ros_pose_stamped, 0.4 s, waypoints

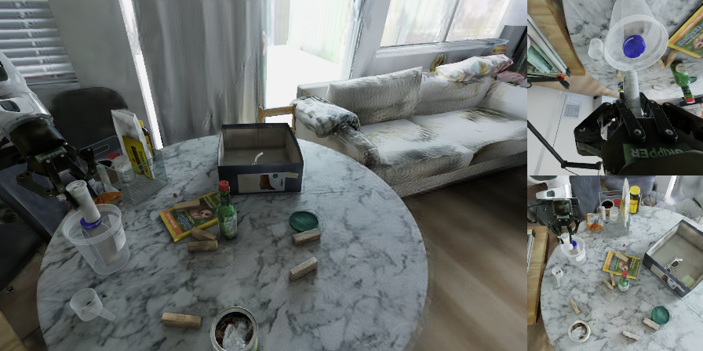R 354 3 220, 0 -69 -72, 100 0 0, 28. Camera 222 -526 570, 67 47 -58, 58 -82 1
pose: {position: {x: 0.3539, y: 0.0034, z: 0.2202}, orientation: {x: 0.656, y: 0.657, z: -0.263, w: 0.262}}
gripper: {position: 0.0283}

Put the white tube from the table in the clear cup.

pose: {position: {x: 0.3539, y: 0.0054, z: 0.1835}, orientation: {x: 0.656, y: 0.659, z: -0.258, w: 0.262}}
gripper: {position: 0.0001}
